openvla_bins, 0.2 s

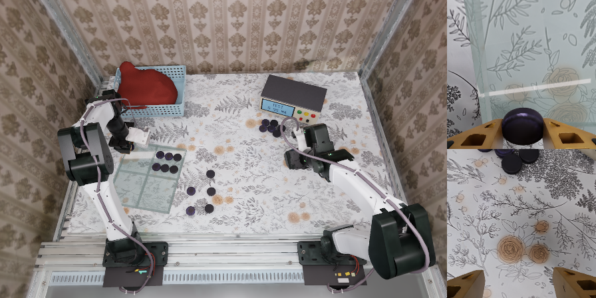R 250 22 959, -11 -5 99, 96 -25 10, 50. L -353 -10 1070, 4 50 86, -12 86 -50, 28. Camera 944, -4 -49 -87

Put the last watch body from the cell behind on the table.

128 128 128 128 128 128 138 128 128 127 128 128 128 49
